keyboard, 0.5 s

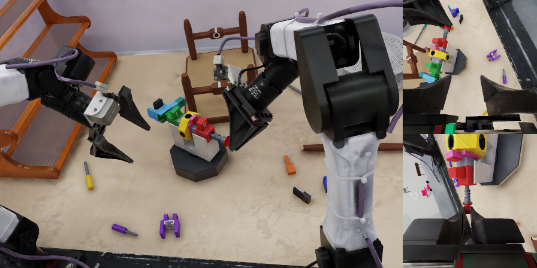R -23 577 504, -74 64 -19, 44 69 58, 11. L -223 549 510, 80 55 -24, -42 23 -88, 77. Camera 701, -12 73 68, 99 16 0

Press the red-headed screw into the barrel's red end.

R> a4 w3 x11
